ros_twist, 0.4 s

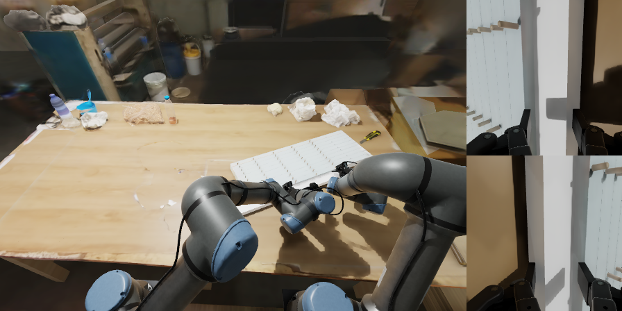R 616 -560 34, 60 28 -75, 68 31 66, 44. L 480 -271 37, 61 28 -74, -68 -31 -67, 43. Camera -117 -63 913, 70 5 -71, 6 -100 -1

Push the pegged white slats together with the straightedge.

right_twist: {linear: {x: 0.004, y: 0.003, z: -0.001}, angular: {x: 0.00, y: 0.00, z: 0.00}}
right_gripper: {position: 0.043}
left_twist: {linear: {x: 0.005, y: 0.002, z: 0.000}, angular: {x: 0.00, y: 0.00, z: 0.00}}
left_gripper: {position: 0.042}
